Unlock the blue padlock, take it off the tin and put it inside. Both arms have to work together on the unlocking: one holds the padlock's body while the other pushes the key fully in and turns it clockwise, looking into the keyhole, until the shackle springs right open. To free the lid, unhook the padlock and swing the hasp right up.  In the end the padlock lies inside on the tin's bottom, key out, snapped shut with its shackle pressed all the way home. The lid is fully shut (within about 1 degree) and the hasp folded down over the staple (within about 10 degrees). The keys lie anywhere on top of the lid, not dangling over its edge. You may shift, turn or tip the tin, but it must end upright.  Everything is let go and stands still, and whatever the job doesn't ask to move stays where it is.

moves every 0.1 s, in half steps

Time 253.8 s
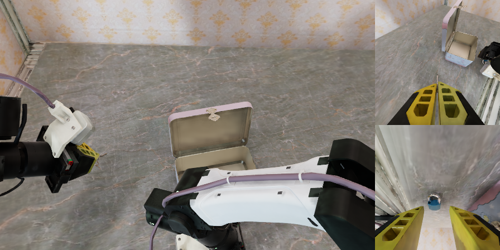C551 R524671307538592507485498599042 L457634339564563545558499419000

R508496493496500495500
R506496494
R503498497
R501498498
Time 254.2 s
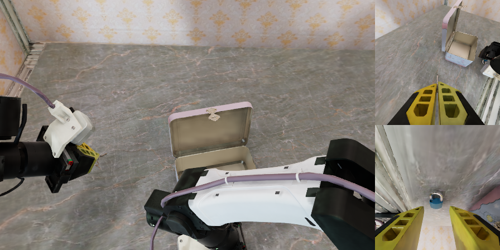C551 R525671306540591506484500599042 L457634339564563545558499419000

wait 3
R502504499
R506508500
R510512499
R512516498
R513520500
R507522502
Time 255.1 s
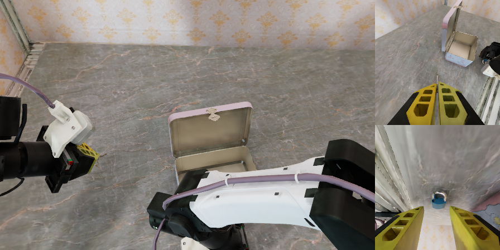C551 R527672306542591505484501599042 L457634339564563545558499419000

R501522504
R499524504
R497524505
R499522504
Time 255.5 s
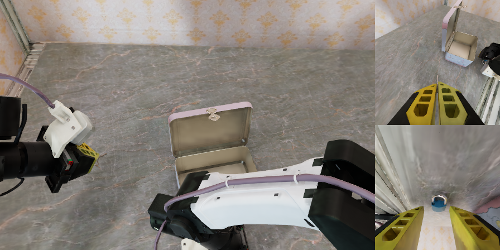C551 R527673306541591506484501599042 L457634339564563545558499419000

R501520504
R503520503
R502518501
R502518501
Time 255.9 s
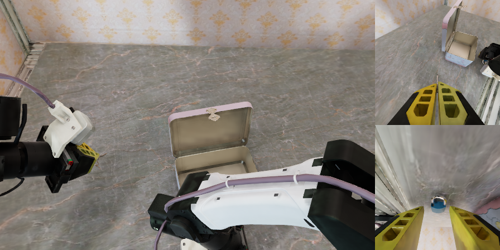C551 R527674306540591506484500599042 L457634339564563545558499419000

R503518503
R501514504
R500500500
hold
R500498500
R500496500
R500494500
R500492500
R498490499
R498488499
R498488499
R498486499
R498484499
R498484499
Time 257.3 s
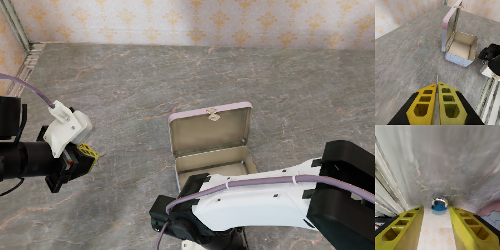C551 R527674306540591506484500599042 L457634339564563545558499419000

R498482501500500500488
R497482503500500500488
R497482503500500500470
R497482503500500500476
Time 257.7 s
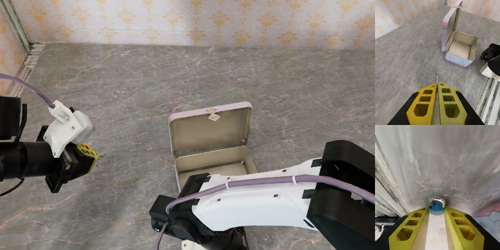C551 R527674306540591506484500599023 L457634339564563545558499419000

R497482503500500500477
R497482503500500500478
R498484501500500500478
R502488499
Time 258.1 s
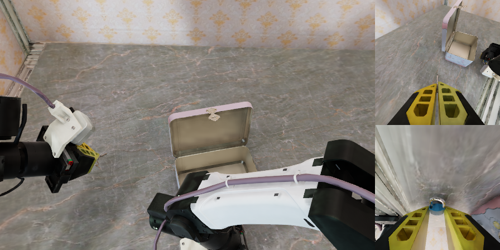C551 R526673306540591506484500599023 L457634339564563545558499419000

R504490499
R502490499
R498488501501502502490
R498472501504510505490
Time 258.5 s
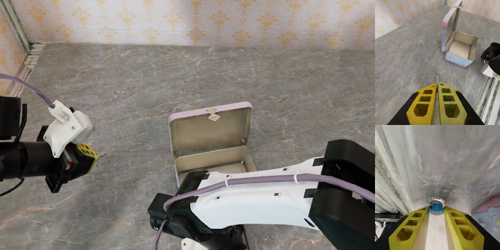C551 R527672306542591506484501599023 L457634339564563545558499419000

R496454501504520507490
R498436499505530509490
R499426498505540509490
R501438498505548509490
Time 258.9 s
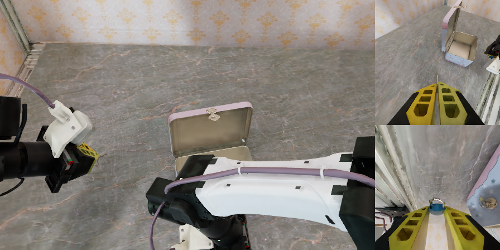C551 R526663307538592504494498600023 L457634339564563545558499419000

R503454497503554510490
R502472499502558508490
R499480502503558510490
R493482504505560511490
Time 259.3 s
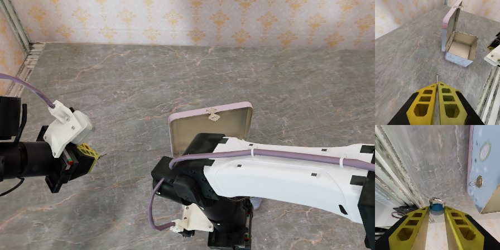C551 R526658308535594496519497598023 L457634339564563545558499419000

R489484505506560513490
R487482506506560513490
R486482508508560514490
R484480509508560514490
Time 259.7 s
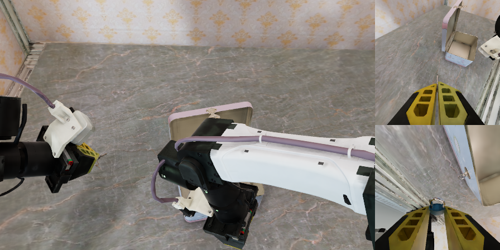C551 R526657310529595490544496590023 L457634339564563545558499419000

R484480509508560514490
R482480510507560517490
R483480512507560517490
R483480512507560517490
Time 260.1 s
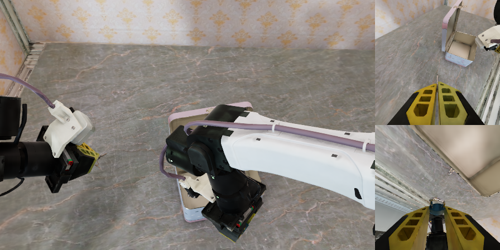C551 R525654312522597486566496575023 L457634339564563545558499419000

R479480515509560516490
R477482515509560516490
R476482518509560516490
R474490525510562518490
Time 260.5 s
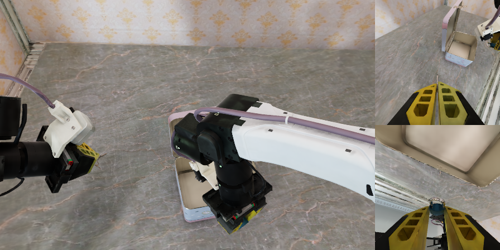C551 R525652313515598484583496555023 L457634339564563545558499419000

R469494530510562520490
R465502536512554519490
R463508536512546519490
R462510534512538517490
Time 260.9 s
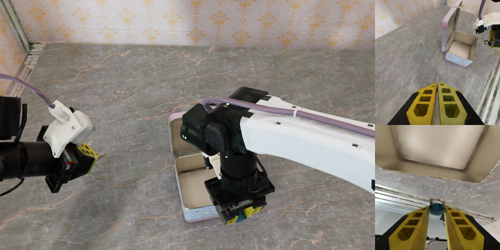C551 R524652316508598483594498535023 L457634339564563545558499419000

R464510534512532517490
R467516529511526515490
R470520526508520514490
R473524523508518512490
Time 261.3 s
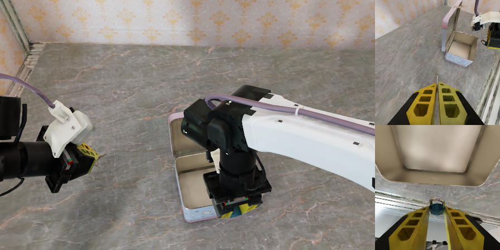C551 R522652318504599486596500526023 L457634339564563545558499419000

R479524519505514511490
R481524514505512509490
R483522512504510507490
R484520509502508508490
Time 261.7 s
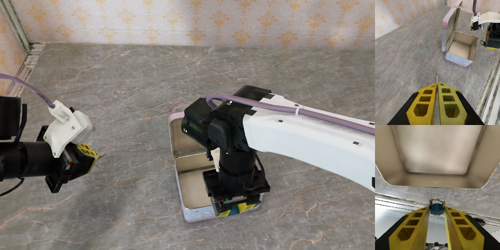C551 R521653319502599486597501524023 L457634339564563545558499419000

R484520509502508508490
R484520509502508508490
R486516510504506505490
R488510510504504505490
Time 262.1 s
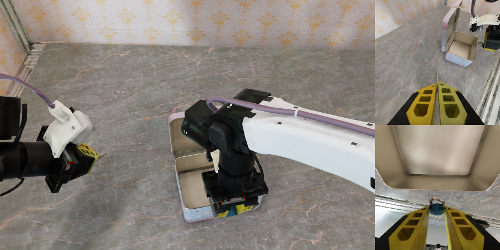C551 R520654320500599487598503522023 L457634339564563545558499419000

R492508509
R497506503
R498504501
hold
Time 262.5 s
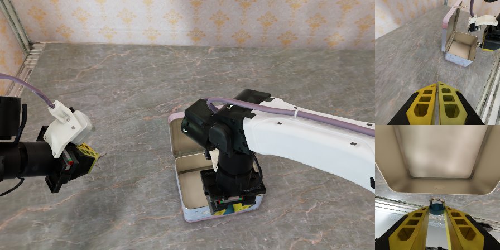C551 R519655321498599488598504521023 L457634339564563545558499419000

hold
hold
hold
hold
hold
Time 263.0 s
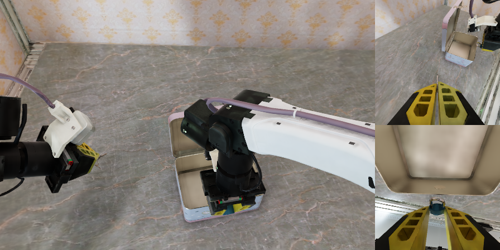C551 R519655320498599488598504521023 L457634339564563545558499419000

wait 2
R502506499
R502512499
R502512499
R501512502
R499514504502498499490
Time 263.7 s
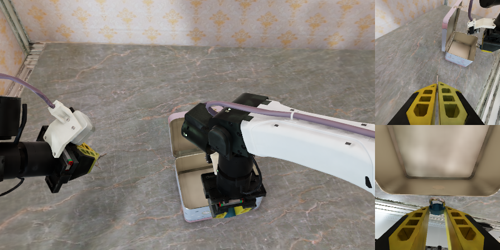C551 R520657320500599487598503521023 L457634339564563545558499419000

R498512507
R498508507
R498502507
R499500504
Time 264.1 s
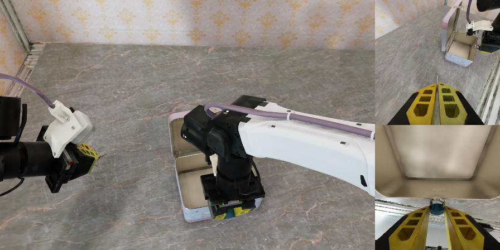C551 R520658320500599486598503521023 L457634339564563545558499419000

R499500504
R499500504
R499498504
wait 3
R501500502
R501502502
R501504502
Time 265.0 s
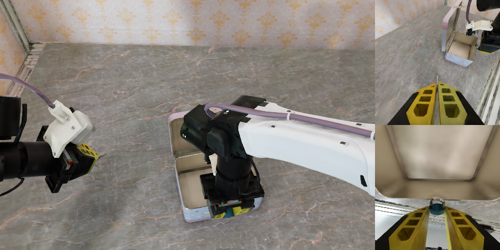C551 R519659320499599487598503521023 L457634339564563545558499419000

R502504499
R502506499
R502506499
R500506500
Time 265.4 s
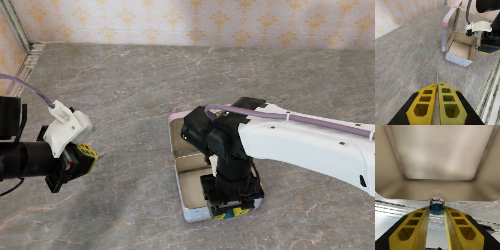C551 R519659320499599487598503521023 L457634339564563545558499419000

R500506500
R500506500
R502508499
R502508499
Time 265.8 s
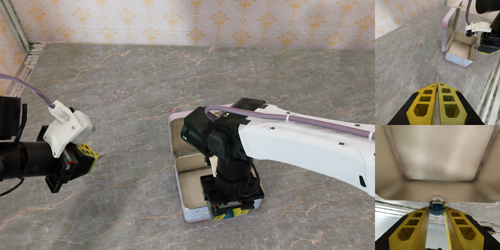C551 R519660320499599487598504521023 L457634339564563545558499419000

R502508499
R501506502
R501508502
R500510500
R501510502
R500500500
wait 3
R501486496
R503472489499496498490
R506462477499482496490
R510454465496470495490
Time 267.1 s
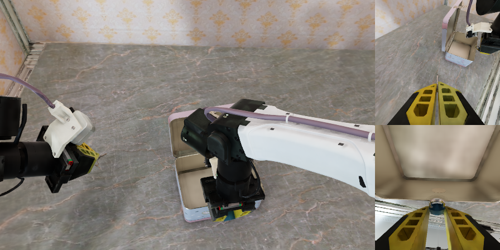C551 R520660319501599486597503524023 L457634339564563545558499419000

R510456464498458492490
R510458465498450492490
R513466473498446492490
R513472479497444490490
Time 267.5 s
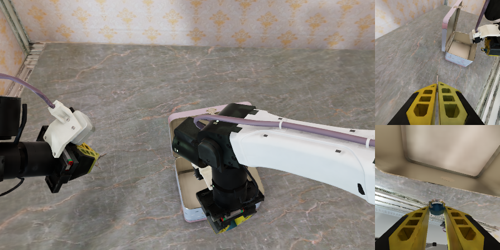C551 R520658314507598484589501546023 L457634339564563545558499419000

R514478485499444490490
R512484486497442489490
R512492486496442487490
R513496488495442485490
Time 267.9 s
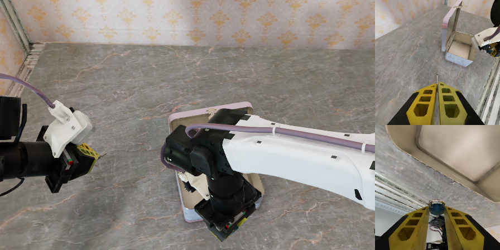C551 R520658312514598487573499568023 L457634339564563545558499419000

R513498488495442483490
R515498487495442483490
R515496487493442483490
R515496489493442483490
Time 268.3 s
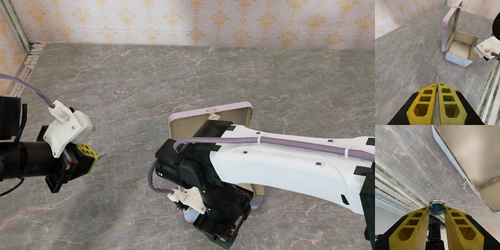C551 R521659310522597490551497586023 L457634339564563545558499419000

R515496489493442483490
R517498487495440483490
R517498487494440481490
R521502485494442479490
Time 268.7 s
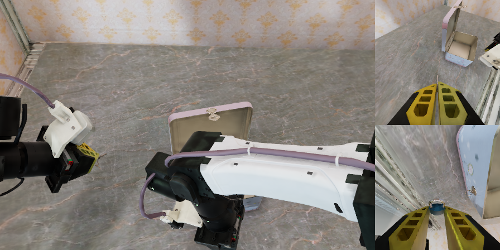C551 R520660308528596497525496597023 L457634339564563545558499419000

R525512486493442477490
R528522487493442477490
R524532491494448479490
R516538497495458485490
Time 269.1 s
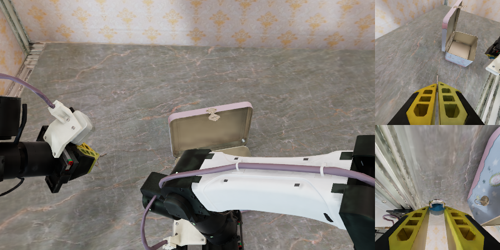C551 R522664306536593502499499600023 L457634339564563545558499419000

R509536503497466489490
R506530505500472492490
R505520503500480494490
R504516501500486494490
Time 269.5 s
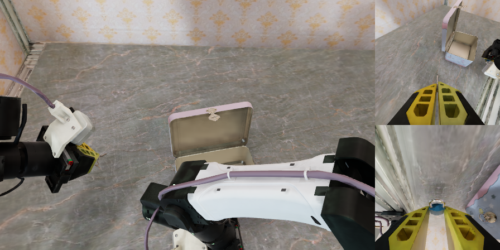C551 R523668307537593505487500599023 L457634339564563545558499419000

R506516500500490494490
R508520500500490494490
R510520499500490492490
R508520500500490492490
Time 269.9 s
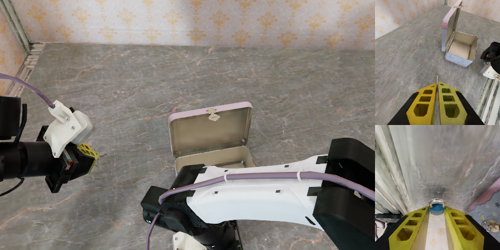C551 R523671307537593506484500599023 L457634339564563545558499419000

R506514498500492494490
R508508498500494494490
R510502497500496494490
R510502497500496494490
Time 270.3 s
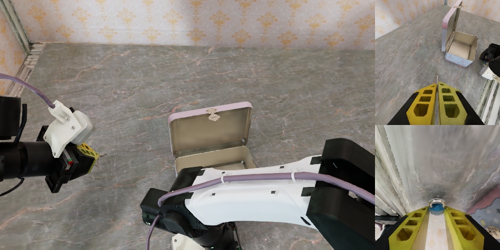C551 R522672307537593506482500598023 L457634339564563545558499419000

R511502497500496494490
R511502497500496494490
R510500497500498494490
R506500498
R506498498
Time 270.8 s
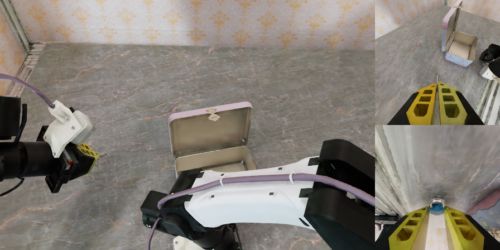C551 R523673307538592507481500598023 L457634339564563545558499419000

R506498498
R504496499
R504496499
R504496499
R504496499
R504498499
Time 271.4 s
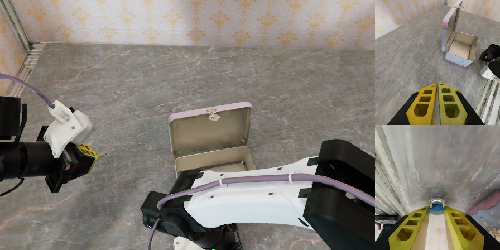C551 R523672307539592507481500598023 L457634339564563545558499419000

hold
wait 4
R498502501
R498506501
R498510501
